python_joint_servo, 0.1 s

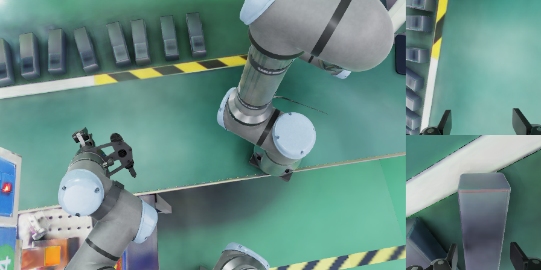R joints -4 -84 145 -176 -86 -190, 123 -705 53, 5 -42 -91, 99 11 0, 63. L joints -96 -82 -131 -28 73 118, 457 0 205, 42 -33 -84, -66 52 -54, 70. Camera 107 63 1045, 12 -25 -96, -90 -44 0
right.servo_j([-0.067, -1.461, 2.534, -3.079, -1.497, -3.311])
right.gripper.move(0.063)
left.servo_j([-1.676, -1.440, -2.284, -0.495, 1.279, 2.056])
left.gripper.move(0.070)

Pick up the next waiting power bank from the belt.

right.servo_j([-0.067, -1.439, 2.539, -3.106, -1.498, -3.311])
right.gripper.move(0.062)
